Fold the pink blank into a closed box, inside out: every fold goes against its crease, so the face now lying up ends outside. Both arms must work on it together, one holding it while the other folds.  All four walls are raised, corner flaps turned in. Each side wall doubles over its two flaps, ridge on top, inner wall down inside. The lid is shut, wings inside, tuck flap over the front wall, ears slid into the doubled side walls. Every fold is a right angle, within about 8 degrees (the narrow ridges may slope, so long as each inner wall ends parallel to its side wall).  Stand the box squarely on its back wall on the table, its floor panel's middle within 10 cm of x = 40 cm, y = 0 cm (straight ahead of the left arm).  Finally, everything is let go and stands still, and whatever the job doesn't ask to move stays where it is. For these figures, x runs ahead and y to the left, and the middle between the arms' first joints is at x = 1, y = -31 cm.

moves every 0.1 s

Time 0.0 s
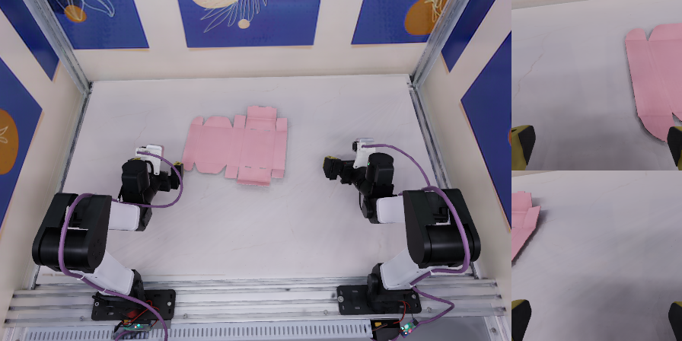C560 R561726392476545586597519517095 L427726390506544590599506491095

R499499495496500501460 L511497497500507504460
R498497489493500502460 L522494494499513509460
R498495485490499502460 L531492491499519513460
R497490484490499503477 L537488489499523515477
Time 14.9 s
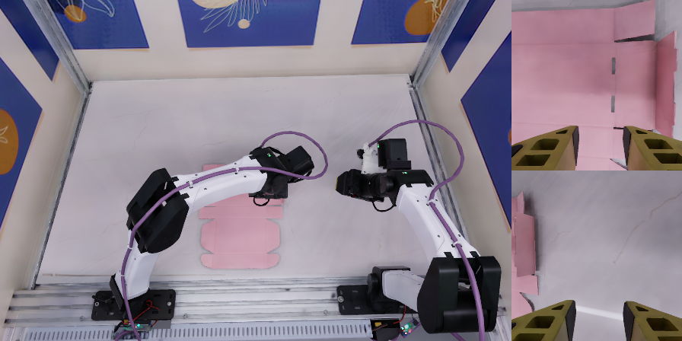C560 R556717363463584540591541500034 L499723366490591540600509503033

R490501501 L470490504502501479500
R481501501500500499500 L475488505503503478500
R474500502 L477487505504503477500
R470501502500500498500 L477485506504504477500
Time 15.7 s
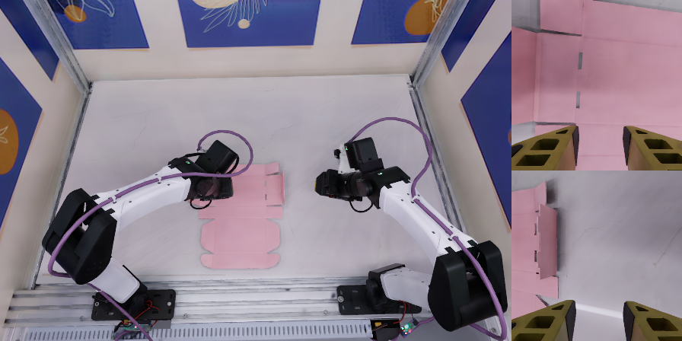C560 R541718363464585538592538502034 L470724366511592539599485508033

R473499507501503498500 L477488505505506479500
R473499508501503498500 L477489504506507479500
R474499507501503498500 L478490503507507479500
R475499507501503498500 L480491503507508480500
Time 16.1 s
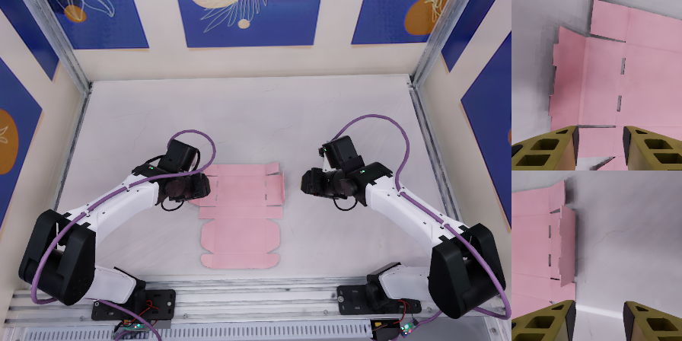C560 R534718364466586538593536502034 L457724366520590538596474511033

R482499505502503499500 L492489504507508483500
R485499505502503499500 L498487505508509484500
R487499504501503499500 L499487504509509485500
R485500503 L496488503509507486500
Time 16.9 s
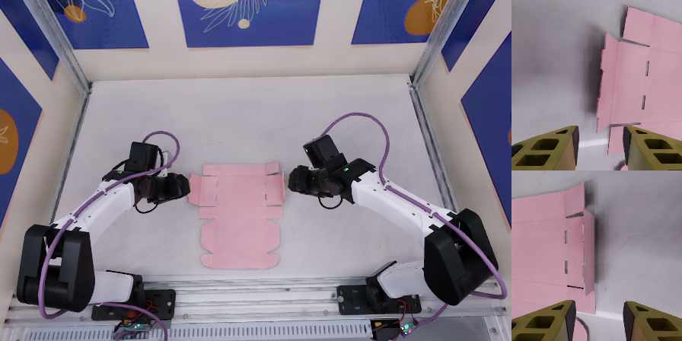C560 R526718365468586539594535499034 L445726366534586538591460510033

R491500502 L503487504509506491500
R491501501 L502487504509505491500
R492501501 L502487504509505491500
R494502500 L505488504508505492500
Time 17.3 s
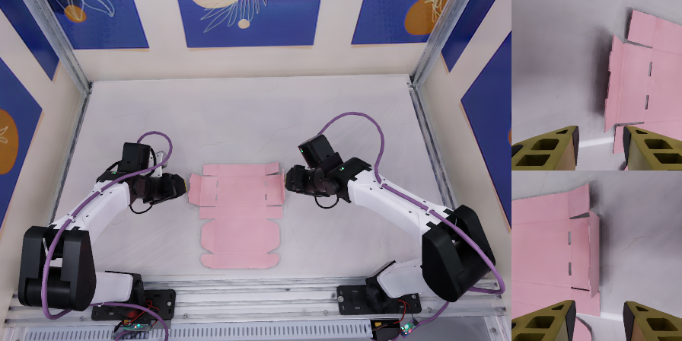C560 R524718366469586539594534499034 L442726366537585538590457509033

R495501501 L508488503508505492500
R496501500 L510488503508505493500
R496501500 L509488503508504493500
R496501500 L508488504508504494500
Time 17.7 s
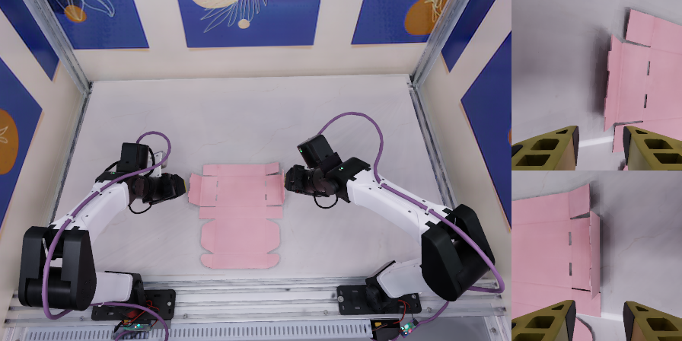C560 R523718366469587539594534498034 L442726366538584538589456508033

R496501500 L508488504508504494500
R497500501 L507489504507503495500
L506491504506502496500
L504495503503502497500
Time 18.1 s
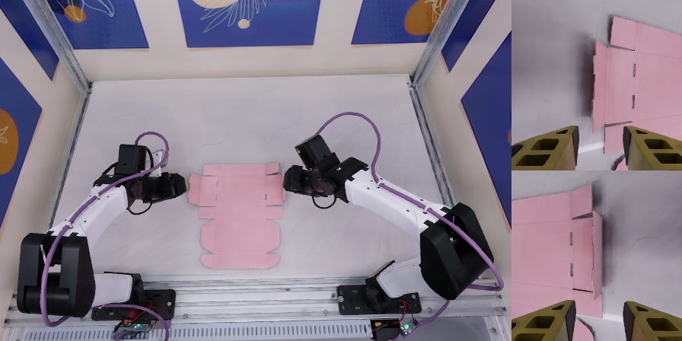C560 R523718366470587540594534499034 L444723366542581541588452503033

L502498502
hold
hold
hold
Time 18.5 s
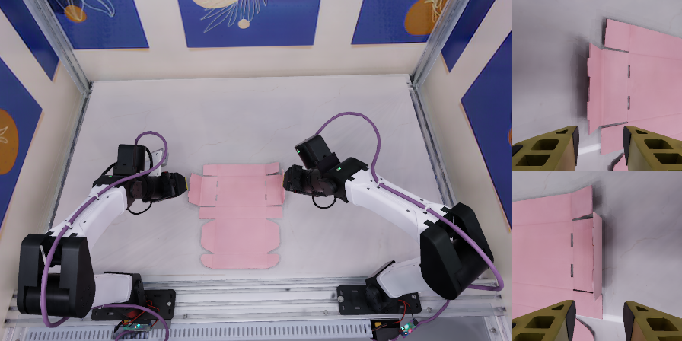C560 R523718366470586540594534499034 L445723367544579542587451501033

hold
R495513506 L504511506
R491524511 L508520511
R491523510 L508520510
R492523509 L508521510
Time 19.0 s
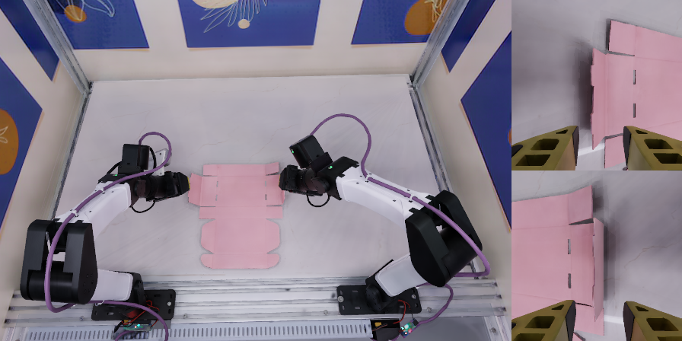C560 R520723369470587539594533499034 L446727369545579541587451501033

R493520508 L508518510
R494523507 L508519510
R496524505 L507519508
R499518501 L504514505499497502500
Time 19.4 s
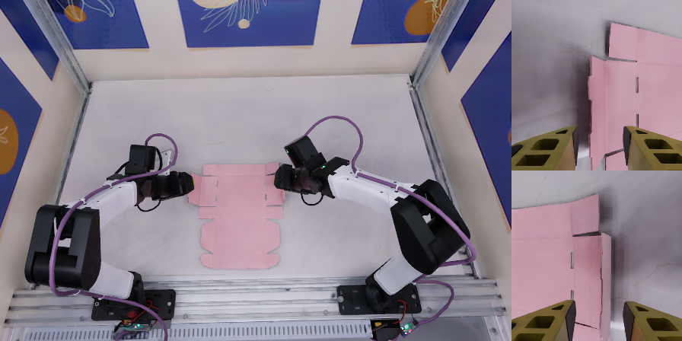C560 R517727373469586541594534499034 L448731372546579541586450500033

R500516499 L503512505500497502500
R501515498 L503513504499497502500
R502518498 L503515503498497502500
R503519497 L503516503498498502500
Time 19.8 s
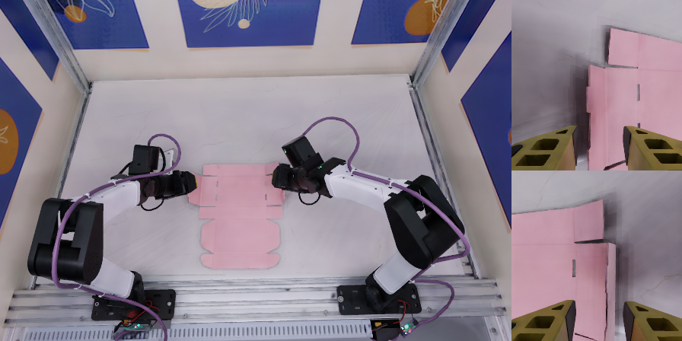C560 R516729375468585542594535500034 L449733374546578542586450499033

R503519497 L503515503498498502500
R503518497 L504515503498498502500
R503517496 L503513501498497502500
R505514494 L502510500498497502500
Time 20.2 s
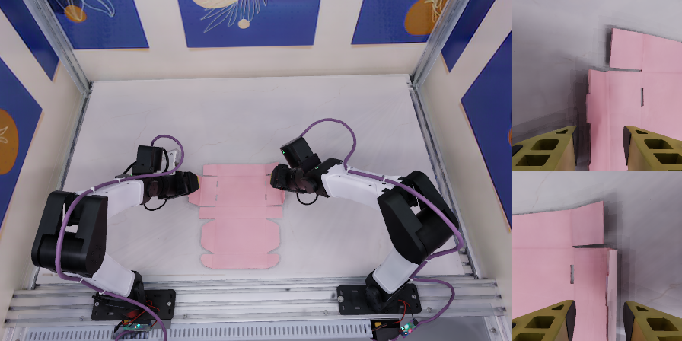C560 R515732376468585542594535500034 L450735375546578542586450499033

R505512494 L500508499498497502500
R506511493 L500508498498497502500
R506511493 L500508498498497502500
R506512492498500498500 L499509497498498502500
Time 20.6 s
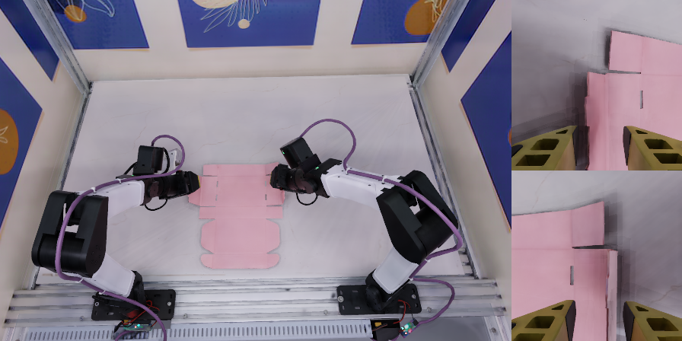C560 R515732376468585542594535500034 L451735375545578543586450500033

R506510493 L499508498498498502500
R504507495 L499505499
R501502498 L500502500
hold
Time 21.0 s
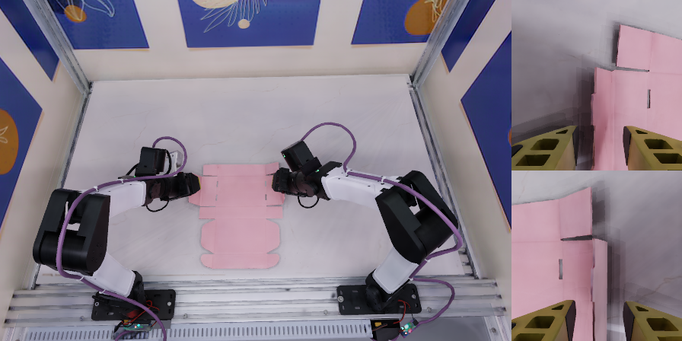C560 R516734374470586540594534499034 L451737375544579542587451502033

hold
R500500500500500500466 L500500499500500500466
R500500500500500500466 L500500499500500500466
R500500500500500500486 L500500499500500500486
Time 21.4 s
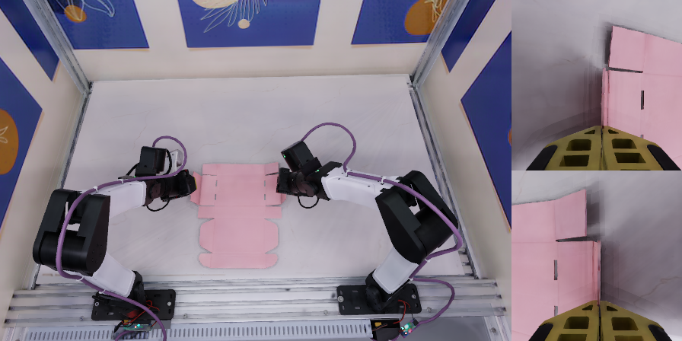C560 R516734374471586541594533499001 L451736376545578543587450501001

R498500499 L498503497
L498503497
L498503497
L498503497
L498503497
L498503497
L498503497
L498503497
L498503497
L498503497
L498502497
L498502497
L498502497
R505487499499500508500 L513486496498500499499
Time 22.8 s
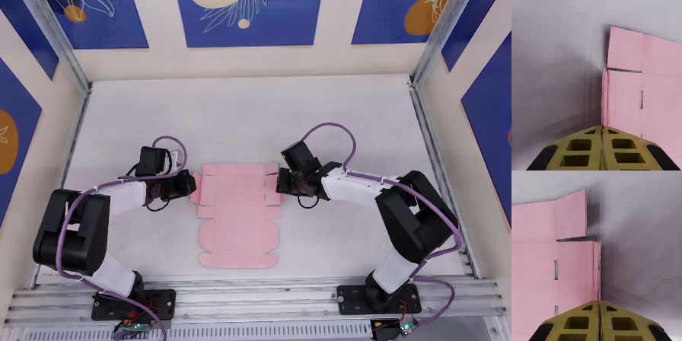C560 R516735374470586541594533499001 L451736375544578544587450501001

R510474498499499515500 L528469495498500497499
R515460497500499521500 L545457496499500495499
R518447500501499524500 L559448501500500491499
R514440503503499520500 L557449505502500489499
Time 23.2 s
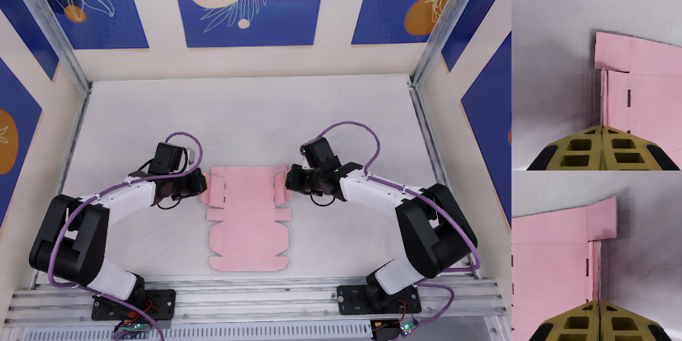C560 R520726373454580539586550498001 L462730373542580542588452502001

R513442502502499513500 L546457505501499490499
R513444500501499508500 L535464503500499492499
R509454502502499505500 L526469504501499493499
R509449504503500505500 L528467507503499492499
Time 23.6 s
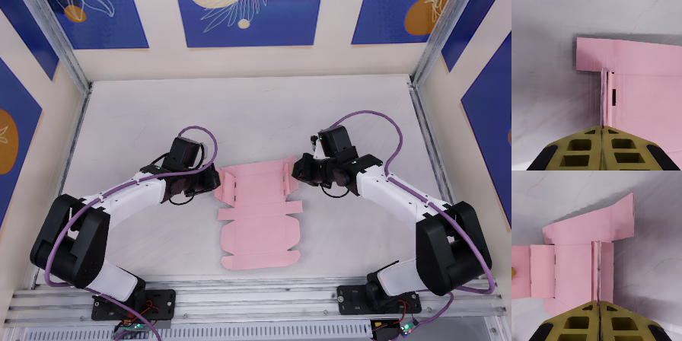C560 R523714373447575538581558498001 L470725373543581540587451503001

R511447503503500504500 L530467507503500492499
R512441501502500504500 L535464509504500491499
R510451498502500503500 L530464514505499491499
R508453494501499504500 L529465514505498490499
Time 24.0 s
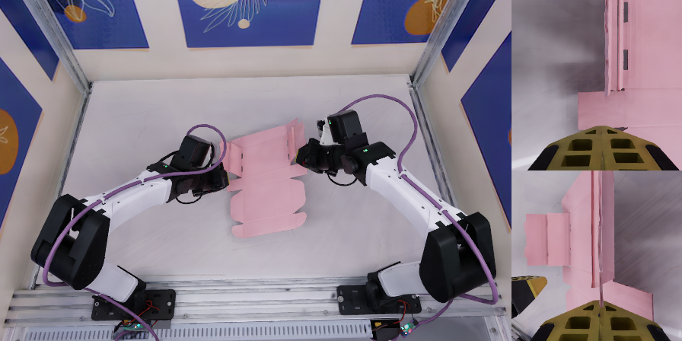C560 R524701375444572541579562499000 L476721371546580539586450503000

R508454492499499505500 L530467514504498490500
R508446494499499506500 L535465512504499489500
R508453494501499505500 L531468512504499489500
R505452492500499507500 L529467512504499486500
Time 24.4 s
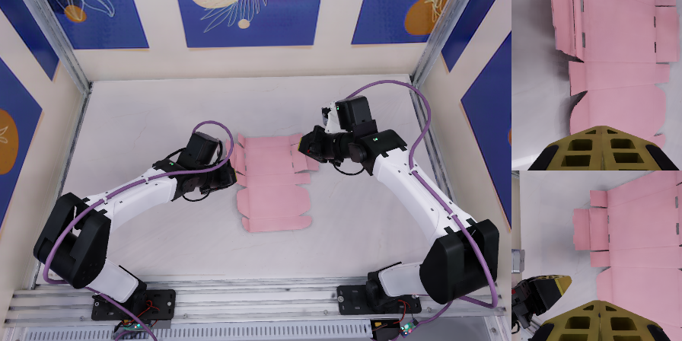C560 R524690376440569541575566499000 L481718371548579539585447503000

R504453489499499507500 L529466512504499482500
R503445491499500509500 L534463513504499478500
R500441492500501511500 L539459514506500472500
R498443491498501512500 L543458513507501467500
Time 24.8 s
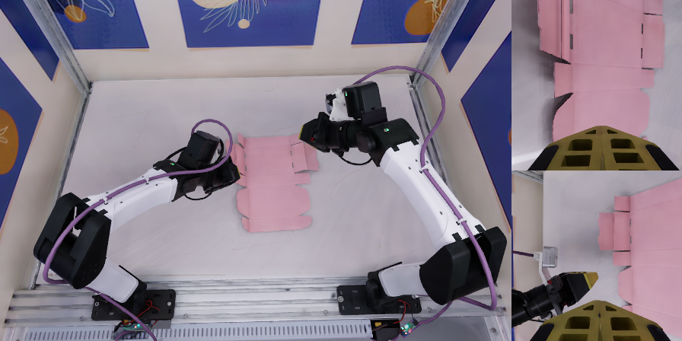C560 R523676376434563542570572501000 L485716373553574541579439508000

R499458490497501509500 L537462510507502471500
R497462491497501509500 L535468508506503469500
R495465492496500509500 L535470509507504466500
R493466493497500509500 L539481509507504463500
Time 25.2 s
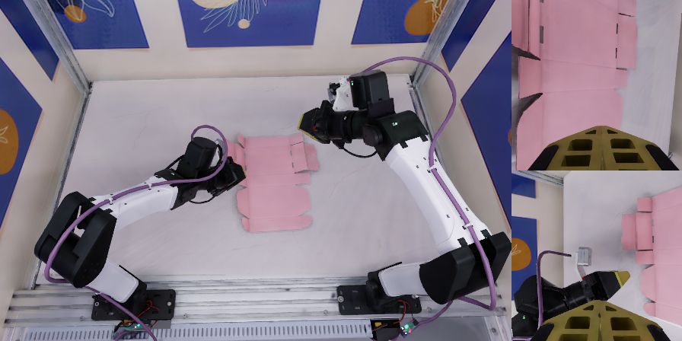C560 R521666376429557542563578500000 L490717372566563542565425510000

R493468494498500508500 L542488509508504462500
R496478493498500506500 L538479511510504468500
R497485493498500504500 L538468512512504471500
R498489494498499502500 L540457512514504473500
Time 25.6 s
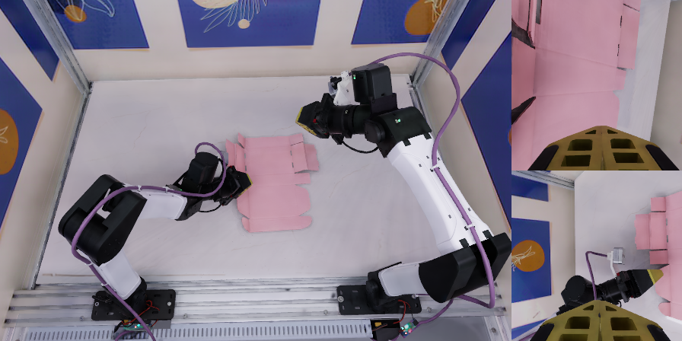C560 R519661376427554542559581498000 L495726373574551543551415513000

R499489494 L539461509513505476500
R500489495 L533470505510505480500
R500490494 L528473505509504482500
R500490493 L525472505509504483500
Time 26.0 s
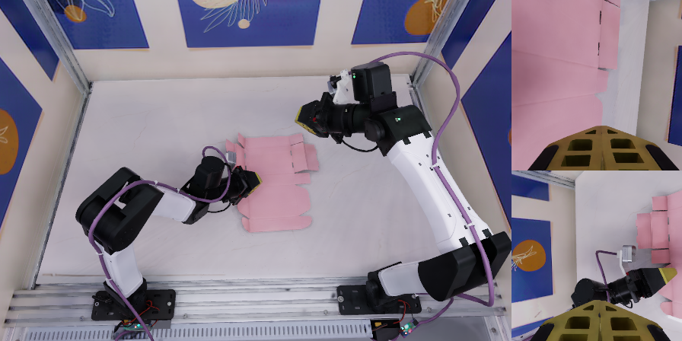C560 R519660376427554541559581498000 L501727374579543544543410511000

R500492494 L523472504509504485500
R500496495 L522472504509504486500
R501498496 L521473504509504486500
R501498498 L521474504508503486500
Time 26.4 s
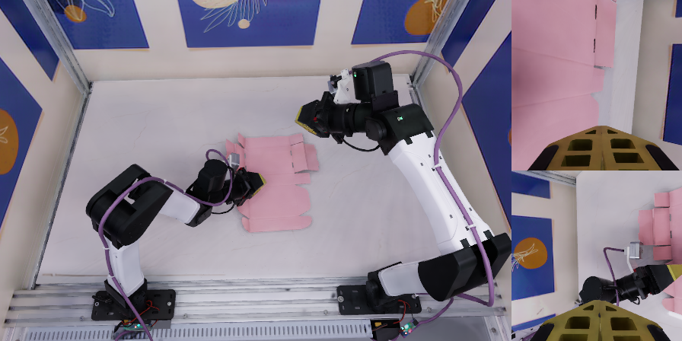C560 R519659375426554540558581498000 L504728374581539543539409510000

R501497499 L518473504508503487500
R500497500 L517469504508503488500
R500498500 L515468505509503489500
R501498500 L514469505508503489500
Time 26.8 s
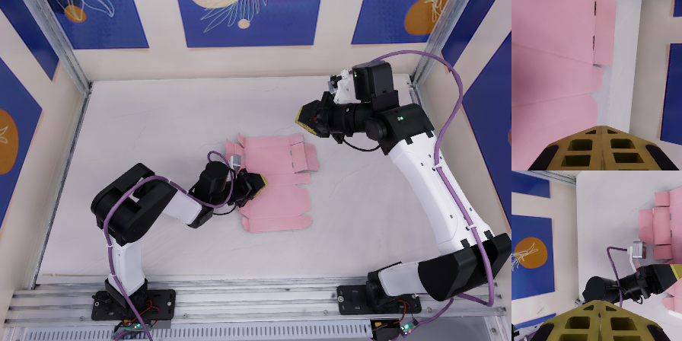C560 R519659374426554540558581498000 L505728374582538543537408510000

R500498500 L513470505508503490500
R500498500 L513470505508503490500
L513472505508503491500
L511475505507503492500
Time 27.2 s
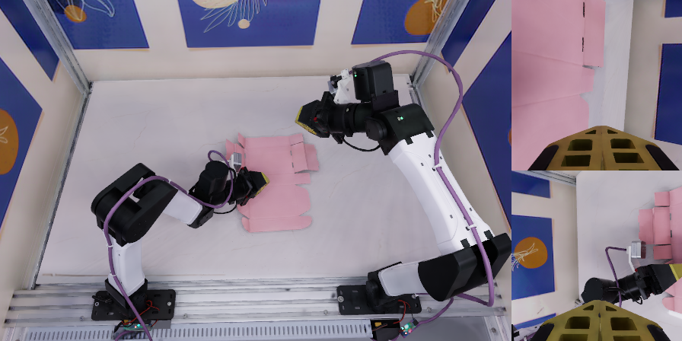C560 R519659374426554540558581498000 L506725374583533544534406507000

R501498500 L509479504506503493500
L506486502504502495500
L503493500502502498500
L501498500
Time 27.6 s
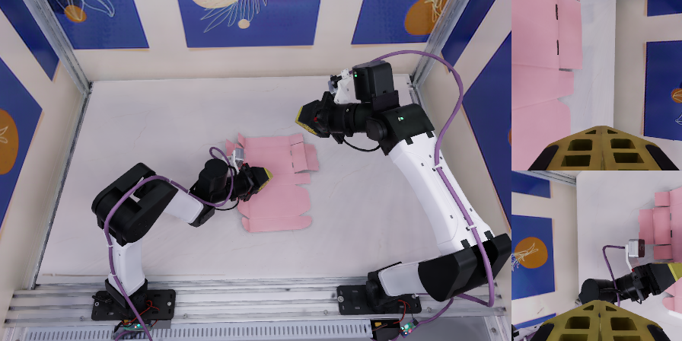C560 R519659374426554540558581498000 L508721375586527544529404503000

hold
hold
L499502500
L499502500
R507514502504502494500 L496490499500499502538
